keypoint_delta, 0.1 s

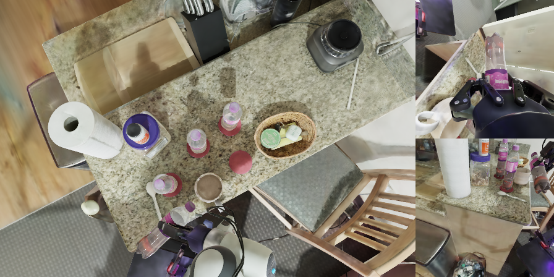R -121 920 -115, -79 59 20, -56 -81 17, 59. Camera 1079, 0 99 16, 100 0 0

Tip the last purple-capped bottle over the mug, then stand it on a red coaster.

R536513535454446483507506476
